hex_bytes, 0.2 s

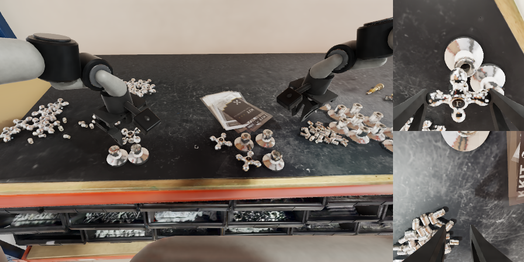R 299 368 427, -1 100 1, -49 -2 87, 26. L -170 366 348, 2 100 -1, -60 0 -80, 65. Base. Camera 439, 0 71 70, 100 0 0

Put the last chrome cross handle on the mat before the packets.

7608008017FA817713B488D379B80F7EF7E5792BA3800800801
